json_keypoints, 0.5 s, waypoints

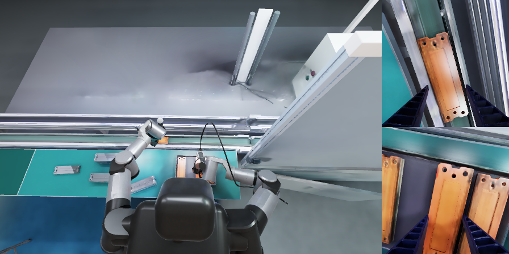R 317 -83 39, 26 19 -95, 24 -96 -12, 56. L 524 227 33, 18 21 -96, 96 -24 13, 64. Camera 59 -49 1222, 43 3 -90, 2 -100 -2
{"right": {"points": [285.7, -105.7, 152.5, 308.1, -46.5, 43.7, 326.6, -119.9, 34.3]}, "left": {"points": [502.0, 201.7, 148.5, 564.4, 216.9, 38.9, 483.9, 237.4, 27.9]}}

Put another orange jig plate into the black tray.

{"right": {"points": [285.8, -105.5, 142.5, 312.8, -65.6, 31.2, 321.5, -100.2, 26.7]}, "left": {"points": [502.1, 204.2, 136.9, 564.7, 219.5, 27.2, 483.4, 240.1, 16.3]}}
